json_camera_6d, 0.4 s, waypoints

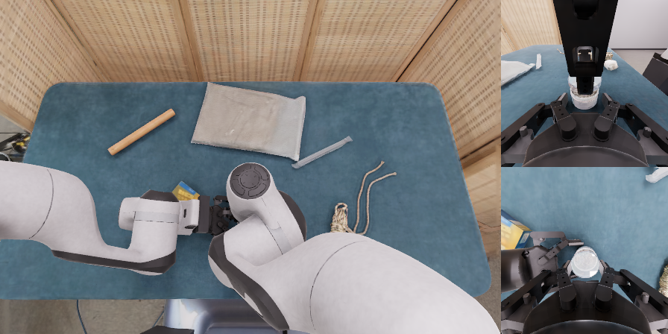R 0 142 794, 0 37 93, 100 -1 0, 56. L -16 160 841, 91 15 39, 0 93 -36, 72. Camera 860, 0 -36 -93
{"right": {"position": [0.000, 0.142, 0.794], "rotation": [-0.012, -0.930, 0.366, 1.000, -0.012, 0.002], "gripper": 0.056}, "left": {"position": [-0.016, 0.160, 0.841], "rotation": [0.417, -0.324, -0.849, 0.002, 0.935, -0.355], "gripper": 0.072}}

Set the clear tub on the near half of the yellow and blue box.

{"right": {"position": [0.000, 0.142, 0.794], "rotation": [-0.011, -0.930, 0.366, 1.000, -0.011, 0.002], "gripper": 0.016}, "left": {"position": [-0.015, 0.161, 0.847], "rotation": [0.418, -0.323, -0.849, 0.004, 0.935, -0.354], "gripper": 0.072}}
